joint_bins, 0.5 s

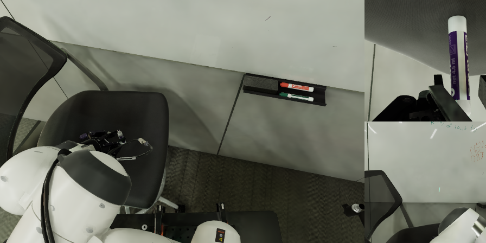R joints 77 34 -26 -125 -62 131 146, 456 294 46, 64 -52 -57, 64 77 0, 34. Camera 38 60 992, 46 0 -89, 1 -100 1

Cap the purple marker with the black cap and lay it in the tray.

135 118 131 126 136 118 122 128
